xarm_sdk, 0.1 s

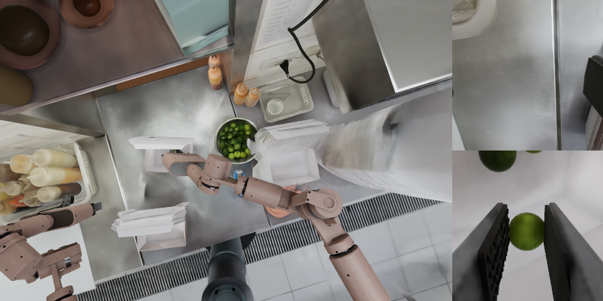R 566 103 71, 44 41 -80, 19 83 53, 20. L 422 419 179, -1 1 -100, -1 -100 -1, 82. Camera 493 -89 997, 4 -1 -100, -19 -98 0
right.set_servo_cartesian([566.3, 102.7, 70.6, 146.7, 16.6, 156.7])
right.set_gripper_position(206)
left.set_servo_cartesian([421.6, 418.9, 178.9, -179.3, 0.5, -0.3])
left.set_gripper_position(845)

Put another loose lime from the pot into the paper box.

right.set_servo_cartesian([565.3, 96.2, 42.1, 148.0, 13.7, 155.9])
right.set_gripper_position(77)
left.set_servo_cartesian([421.5, 418.9, 178.9, -179.3, 0.6, -0.3])
